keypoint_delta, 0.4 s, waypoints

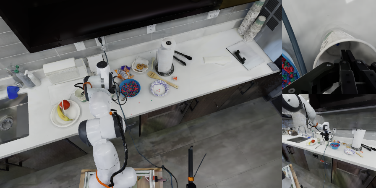R -255 1269 698, -3 100 0, -99 -3 14, 5. Camera 1360, 0 88 47, 100 0 0

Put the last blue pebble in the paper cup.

R498506502503499502512501501
